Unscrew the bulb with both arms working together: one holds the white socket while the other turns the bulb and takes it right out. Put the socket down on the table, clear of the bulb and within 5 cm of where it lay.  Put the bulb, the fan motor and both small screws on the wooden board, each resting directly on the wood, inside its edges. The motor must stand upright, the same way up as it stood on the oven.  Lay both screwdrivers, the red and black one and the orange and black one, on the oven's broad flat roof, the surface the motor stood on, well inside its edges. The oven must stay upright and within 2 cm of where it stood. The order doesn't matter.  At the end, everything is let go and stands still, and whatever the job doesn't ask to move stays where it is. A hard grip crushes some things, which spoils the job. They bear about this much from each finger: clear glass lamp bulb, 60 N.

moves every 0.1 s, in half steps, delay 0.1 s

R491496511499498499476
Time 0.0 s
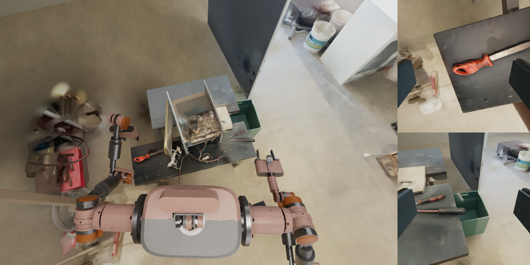C567 R598789338502535594600500497078e606766187 L388793360500600499600500498078e380771299

R484490521497498500476 L503500497
R463478545494494500490 L504500496
R445466566490490499500 L504500499
R426448585490486499500
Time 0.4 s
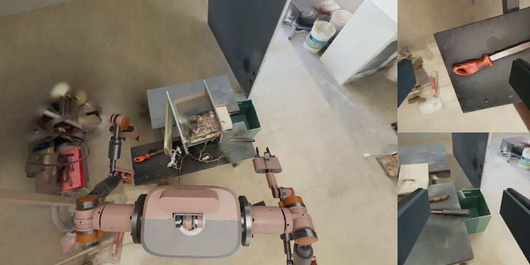C567 R593788344500539592600498501055e605772196 L388793360500600499600500498078e380771299

R415438593489486497500
R413428586489486497500e443564681
R415422579490486499500
R421414562492486500500
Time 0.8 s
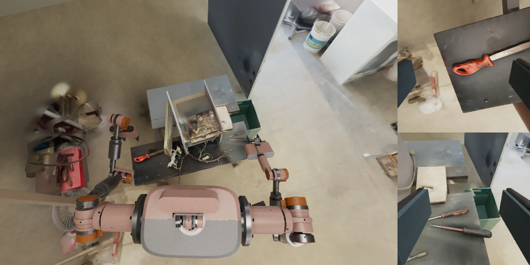C567 R577777360492549587599496511055e598785227 L388793360500600499600500498078e380771299

R422410549490486499500
R422402529490486499500
R418392517490484499500
R417408504492486497500
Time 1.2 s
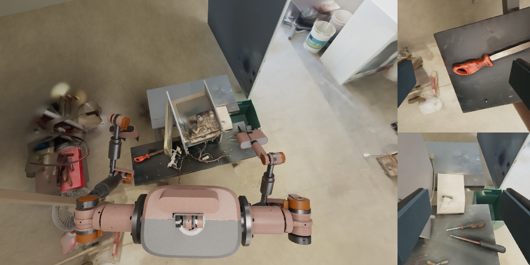C567 R561761368485557581598496521055e587785261 L388793360500600499600500498078e380771299

R417426495493488499500
R404436474490486499500e458450609
R391432461487484499500e457436616
R391448464490484496500
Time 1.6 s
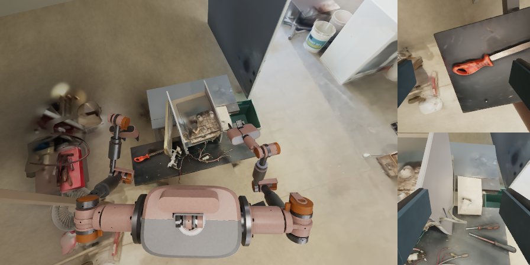C567 R544746365479563575595496530055e577776285 L388793360500600499600500498078e380771299

R395464471492486497500
R394498481489486497500e467466541
R390518491489486497500e483474531
R387546499487482496500
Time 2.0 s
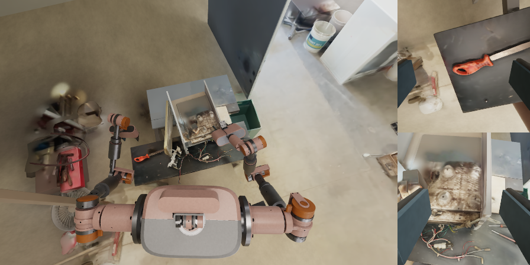C567 R522742360473569567592497539055e567768297 L388793360500600499600500498078e380771299

R383566507484482496500
R397570512486484497500e493494507
R415566514489486497500e510490518
R450548515494492497500
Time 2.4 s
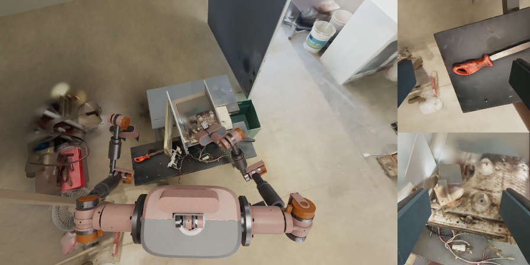C567 R500755362468576557587499549055e564767298 L388793360500600499600500498078e380771299

R474532514
R487514507e517494514
R496502501e517492517
R501498501
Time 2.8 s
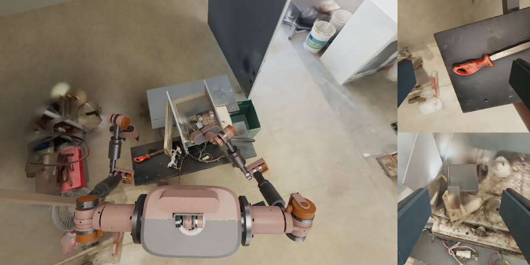C567 R495761364468577555586500551055e566766299 L388793360500600499600500498078e380771299

hold
R497498497
R497498497
hold
R494506506500498500500
R491512511499496499500
R484528521497492500500e527492519
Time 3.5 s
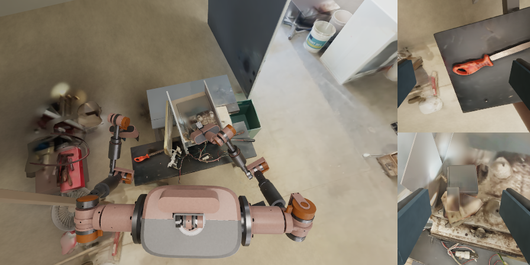C567 R494762365468577555586500552055e568766300 L388793360500600499600500498078e380771299

R479540530499492501500e534492520
R486542531
R487538524
R490526516
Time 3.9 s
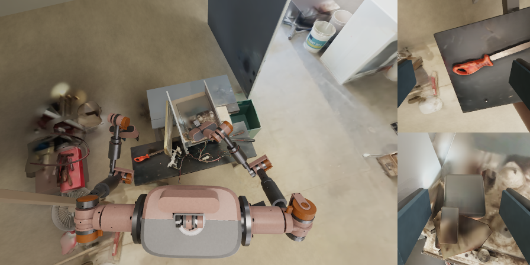C567 R490768371465577553584500555055e572765303 L388793360500600499600500498078e380771299

R493516510e518488518
R496508504499498499491e518488518
R500502503500498497491
R500500500500500500482
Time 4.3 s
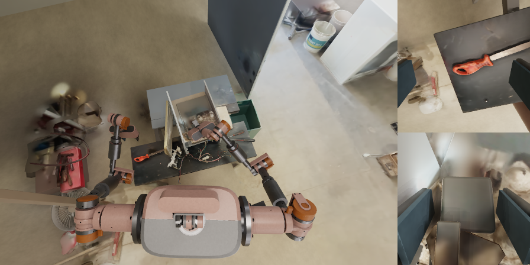C567 R489772372465578552583500556048e574764304 L388793360500600499600500498078e380771299

R500500500500500500482
R500500500500500500482
R500500500500500500482
R500500500500500500491
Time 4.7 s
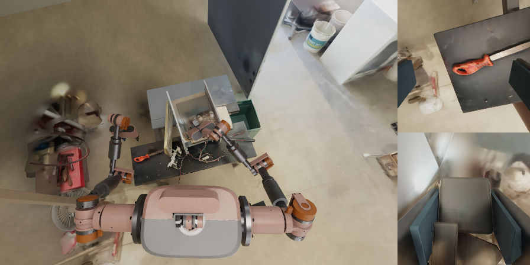C567 R489772372465578552583500555034e574764305 L388793360500600499600500498078e380771299

R500500500500500500491
R500500500500500500491
hold
hold
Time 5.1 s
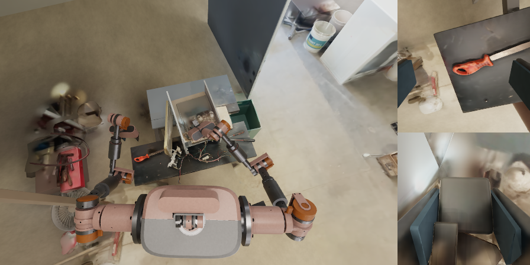C567 R489772372465578552583500555034e574764305 L388793360500600499600500498078e380771299

hold
R504488501
R511476503
R528448517
R541424530e521458547
R558404550501502501490e527446555
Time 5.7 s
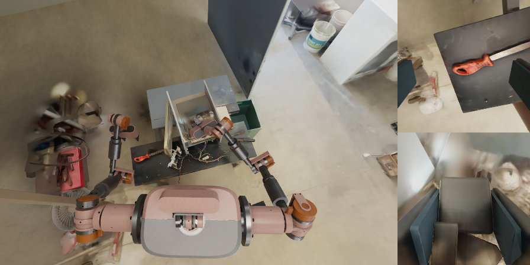C567 R493766374466579551583500556034e575760308 L388793360500600499600500498078e380771299

R568396560503504500490
R576398565
R579404568
R582424571
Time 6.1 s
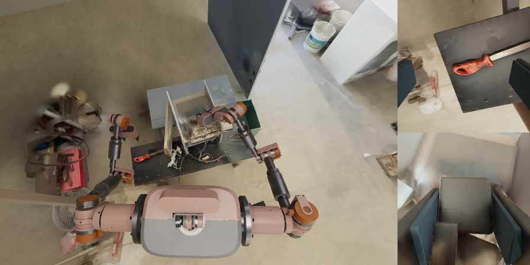C567 R507747385467579552584500555034e580749318 L388793360500600499600500498078e380771299

R582442568501504501490e521468521
R582472565e518488507
R579492565
R569518558500504503490
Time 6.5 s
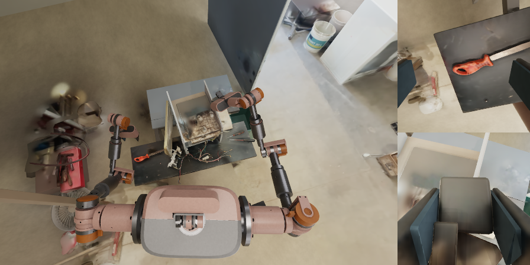C567 R523738399467579553584499554034e585743323 L388793360500600499600500498078e380771299

R562536554
R552570553e510536476
R548596554499504501490e503548466
R537612551499506501490
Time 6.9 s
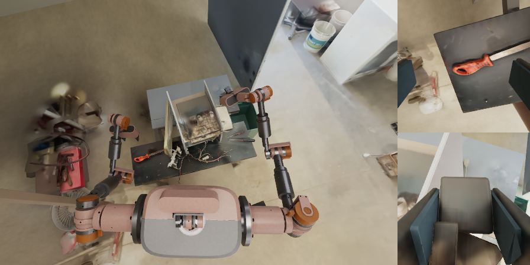C567 R536747410468578554585499552034e591747320 L388793360500600499600500498078e380771299

R528622548
R522628545
R517630543499504501490
R513632541e485532473
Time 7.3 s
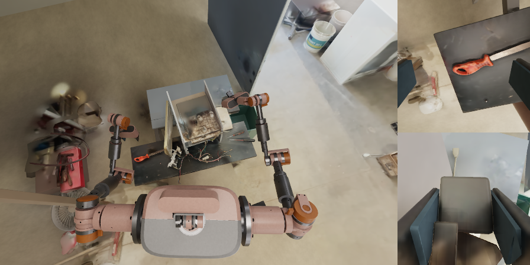C567 R541773420469578554586499551034e592755314 L388793360500600499600500498078e380771299

R507630538e477526477
R504632535499504501490
R496630533
R496620521
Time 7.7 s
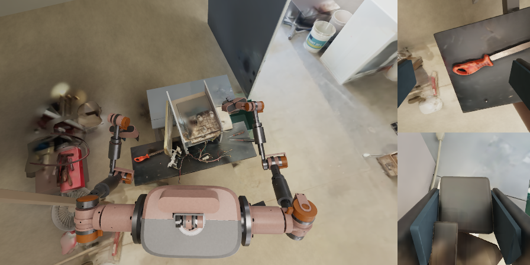C567 R544800428470578555587499549034e589759310 L388793360500600499600500498078e380771299

R493606510499502501490
R490576504
R492556500
R494534500
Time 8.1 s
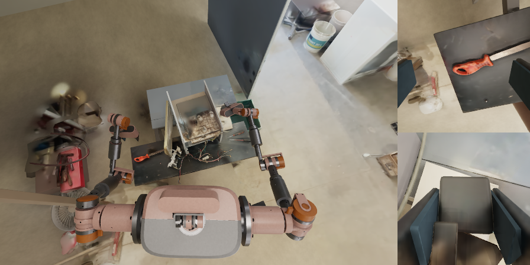C567 R543819430470579554588499548034e586760309 L388793360500600499600500498078e380771299

R496522499
R499508501
hold
hold
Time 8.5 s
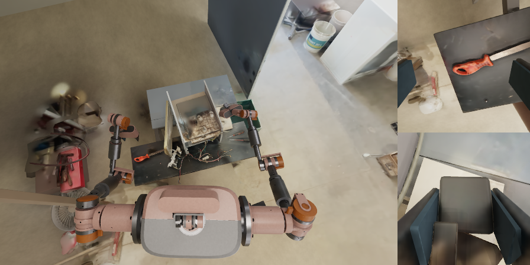C567 R542822430470578555588499548034e585760309 L388793360500600499600500498078e380771299

hold
R499500501501500499524
R497500500501500499524
R499500499500500500512
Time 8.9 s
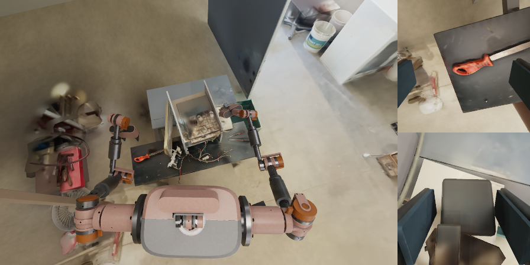C567 R542822431470578555588499548052e585760309 L388793360500600499600500498078e380771299

hold
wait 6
R501488499
R504476496
R511454494500490497500
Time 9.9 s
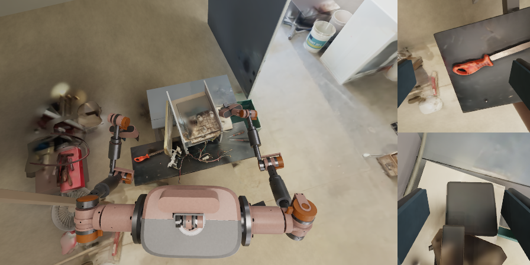C567 R541820431470578555587499549057e585760309 L388793360500600499600500498078e380771299

R518436493500480494500
R533438496501470493500
R541440499501464490500
R547458485500464492491
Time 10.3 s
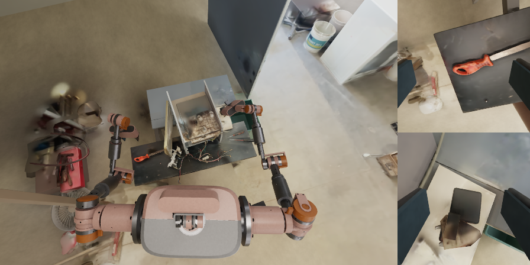C567 R544809428464579550577495564057e590758311 L388793360500600499600500498078e380771299

R548470472500466492491
R555484448500458489489
R560492430501450484491
R555498431500454486500
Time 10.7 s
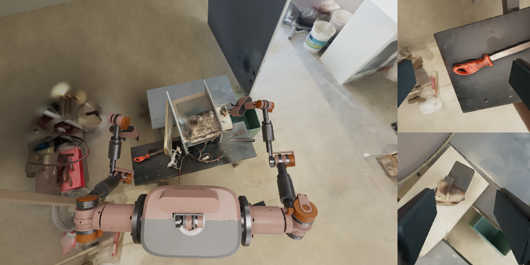C567 R554803421457582538553489584044e599756312 L388793360500600499600500498078e380771299

R548502435499458487500
R538506445499464490500
R533508451500470492500
R536520442500462489500
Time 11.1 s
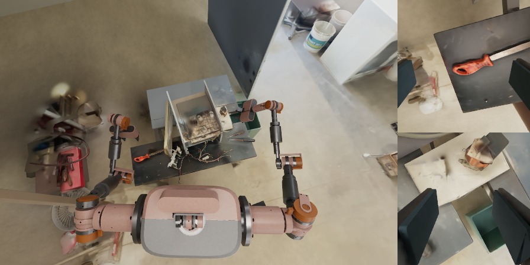C567 R563804408455586525525486596042e608756310 L388793360500600499600500498078e380771299

R541528431500452486500e523508483
R538546431499450484500e516508485
R531558435499452487500
R526566449499454487500
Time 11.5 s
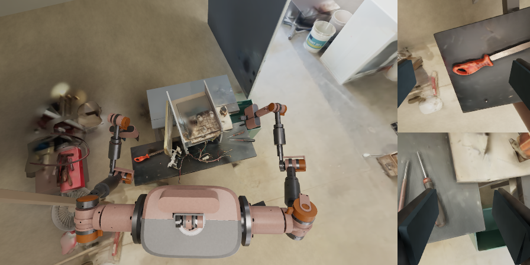C567 R570810395458590510489483598042e612758307 L388793360500600499600500498078e380771299

R520570460499456487500
R510554479497478492500
R504536493
R501518499
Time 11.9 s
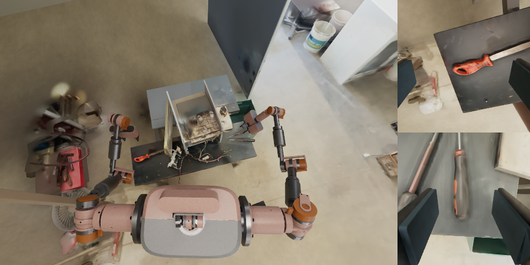C567 R575823388464593500466486593042e613758306 L388793360500600499600500498078e380771299

R499506499
hold
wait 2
R492506497503496500500
R482512496503494500500
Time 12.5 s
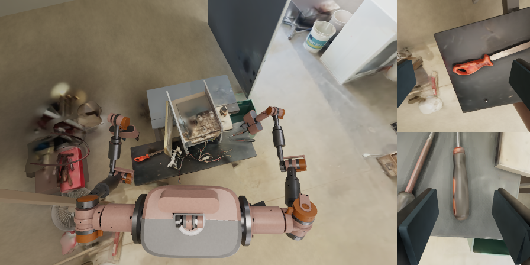C567 R575824388464593500466486593042e613758306 L388793360500600499600500498078e380771299

R480522494500494500500
R479528496500494500500
R489542497
R496552499
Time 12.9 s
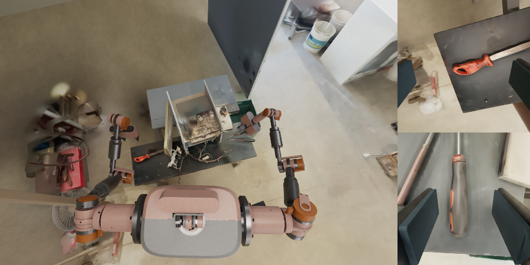C567 R571828387464593500462485591042e610759306 L388793360500600499600500498078e380771299

R500542497
R500528497
R500512500500500500492
R500504500500500500492
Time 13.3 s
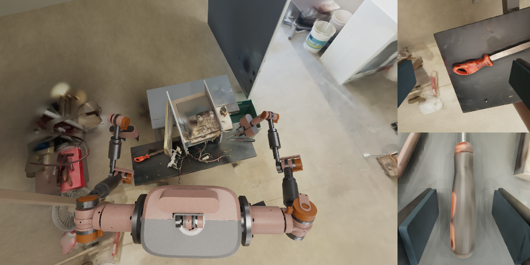C567 R571836387464593500462485591040e609760306 L388793360500600499600500498078e380771299

R500500500500500500484
R500500500500500500484
R500500500500500500484
R500500500500500500485
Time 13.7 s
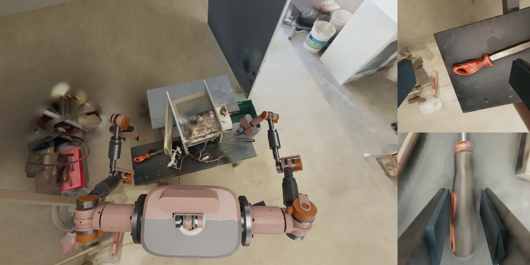C567 R571836387464593500462485591021e608760306 L388793360500600499600500498078e380771299

R500500500500500500487
R500500500500500500492
R500500500500500500492
R500500500500500500492
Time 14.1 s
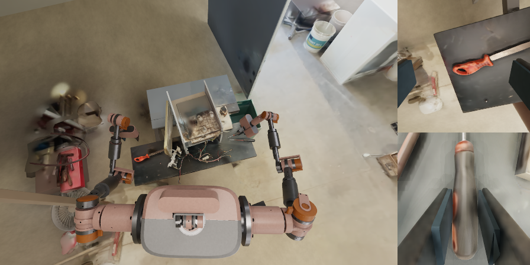C567 R571836387464593500462485591019e608760306 L388793360500600499600500498078e380771299

hold
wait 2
R500486500
R500472500
R501452487501506499490
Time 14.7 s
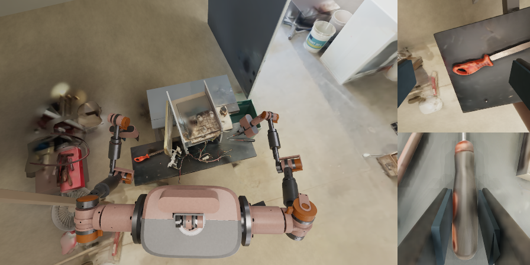C567 R570835386464593499461486591019e609761305 L388793360500600499600500498078e380771299

R500438477501514499490
R503428449504526499490
R503424424504536499490
R499420402506538497490
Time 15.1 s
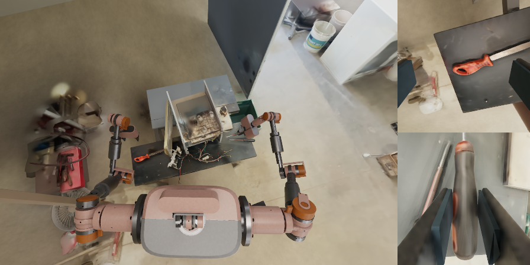C567 R569822379465593505476485596019e614765297 L388793360500600499600500498078e380771299

R492416398507540496490
R481410404508540497490
R469406412508542497490
R454400425507542499490
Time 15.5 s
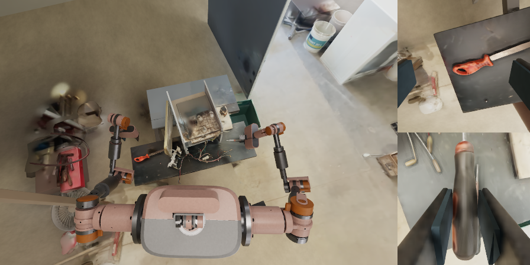C567 R566804360470594519508482598019e619773282 L388793360500600499600500498078e380771299

R442398436506542497490
R434398453507538496490
R431402467508534497490
R422418487507532499490
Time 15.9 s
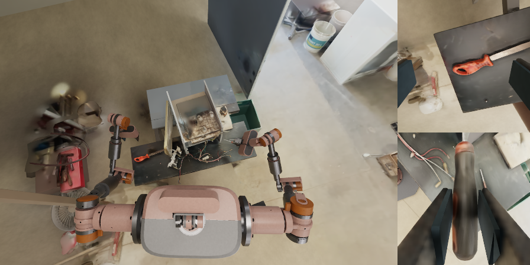C567 R557785348481594530538479590019e608775285 L388793360500600499600500498078e380771299

R415432502507532499490
R398446522506536497490
R384454536506538497490
R388468552506536497490
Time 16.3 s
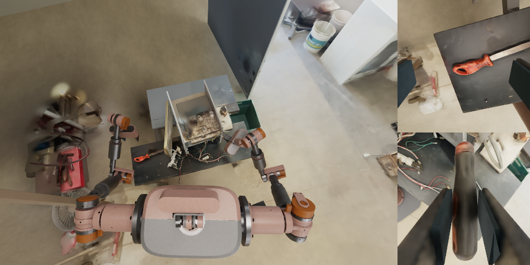C567 R539772350492592538561475575019e587770298 L388793360500600499600500498078e380771299

R401480562504534499490
R416492583504538499490e428446546
R425500597504540496490e435438548
R440510610506540494490
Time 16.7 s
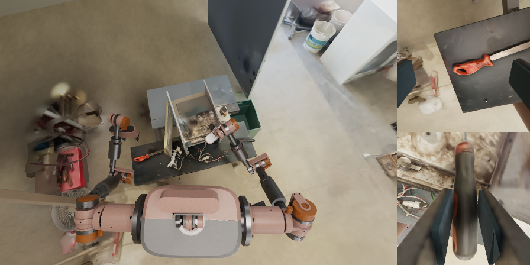C567 R520769365504591541580473553019e568760306 L388793360500600499600500498078e380771299

R447518611504540496490
R461528589503534497490
R473534566501526499490
R486542540501514499490e491476514
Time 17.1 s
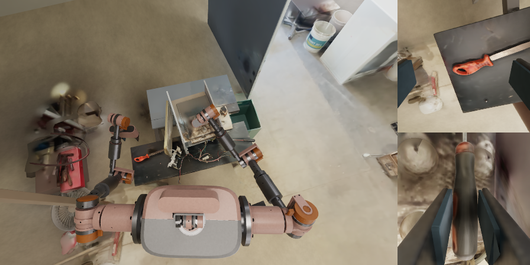C567 R511773385517589542591470529019e556749312 L388793360500600499600500498078e380771299

R493544524
R496536510
R499526504
R500512500
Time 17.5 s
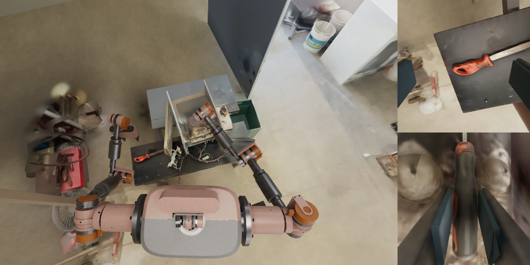C567 R509780390518589542592469526019e555748313 L388793360500600499600500498078e380771299

hold
hold
hold
R501500501500500500516
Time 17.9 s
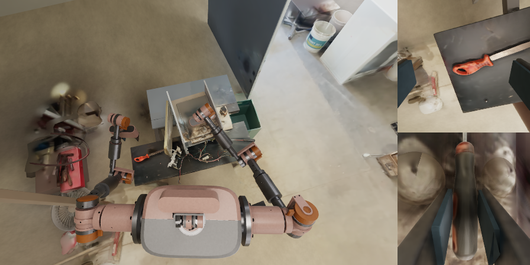C567 R509781390518589542592469526019e555748313 L388793360500600499600500498078e380771299

R500500500500500500516
R500500500500500500507
hold
hold
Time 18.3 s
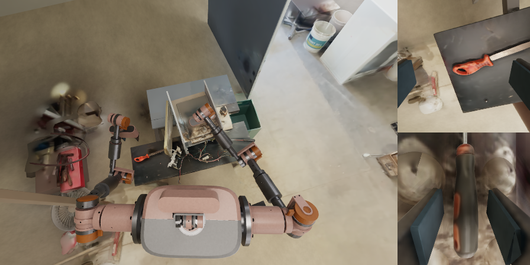C567 R509781390518589542592469526034e555748313 L388793360500600499600500498078e380771299

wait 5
R499488496
R497476492
R500464477497496500500
R503456469499494501500
R513464445497484503500
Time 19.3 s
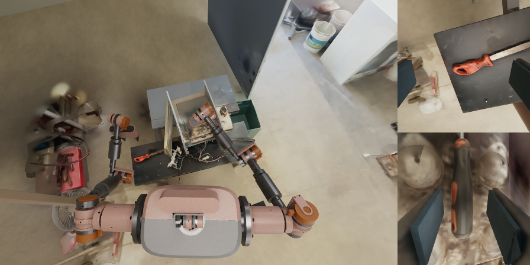C567 R509777386518589541591469527034e556748313 L388793360500600499600500498078e380771299

R523478424496476504500e552536493
R540496401494470506508e574554483
R551504387493464507508
R556520397493468507500
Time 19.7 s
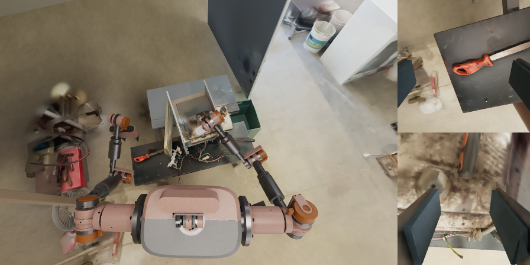C567 R513772369507591540585474546040e565755311 L388793360500600499600500498078e380771299

R556532414494472506500
R558544439494474503500
R561550459494476503500
R578558485494474506500e610534458
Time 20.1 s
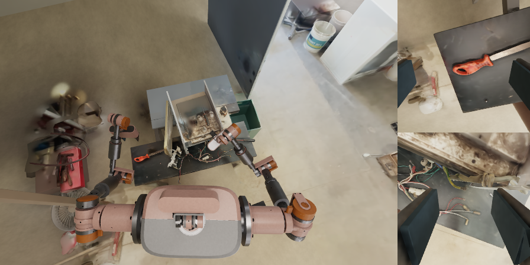C567 R524779353496593536574478564041e582766302 L388793360500600499600500498078e380771299

R592564502493470507500e626526454
R600560519493472504500
R595554524493474504500
R582544526493478504500
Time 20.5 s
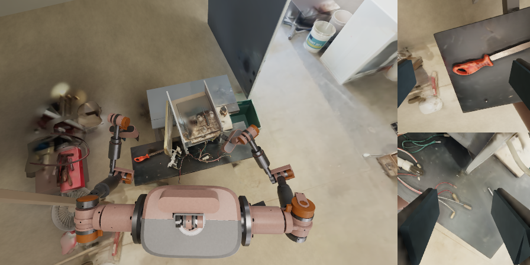C567 R541791354485594530557484580041e603771294 L388793360500600499600500498078e380771299

R571538523494482503500
R580548530493476504500
R596560537491470506500
R610566543491470506500
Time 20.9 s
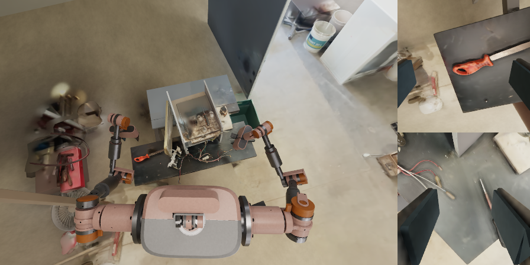C567 R556800360477595522540489591041e618770289 L388793360500600499600500498078e380771299

R612566542491468506500
R612568542489468506500
R609568542489468506500
R586560533491476506500
